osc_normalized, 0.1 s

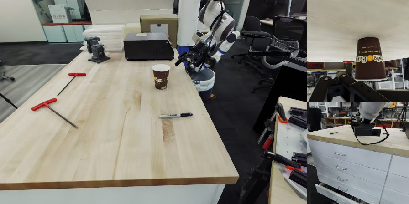R 609 -115 82, 35 79 -50, -90 44 6, 88. Camera 270 623 408, 47 -68 -56, -82 -57 -1

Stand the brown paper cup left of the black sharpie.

[0.017, 0.005, -0.016, 0.012, -0.018, 0.012, -1.00]
